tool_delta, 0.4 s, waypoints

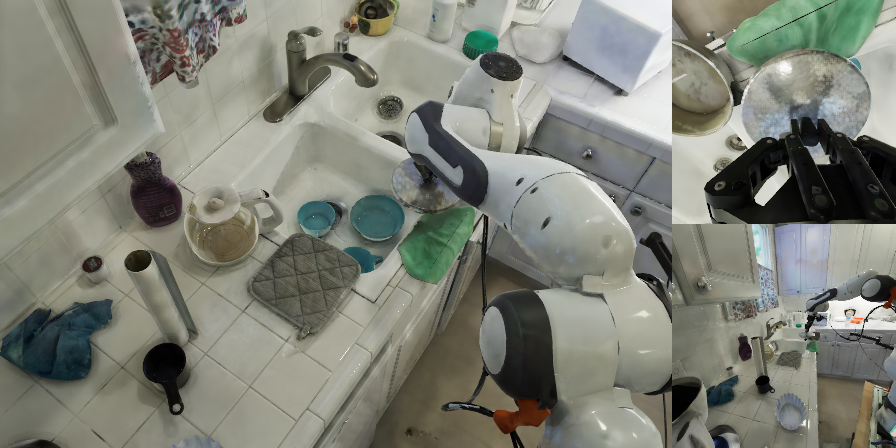R 197 872 757, -15 97 20, -83 -2 -55, 21. Camera 1215, 0 81 59, 100 0 0

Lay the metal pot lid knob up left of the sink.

R542694500496501475479
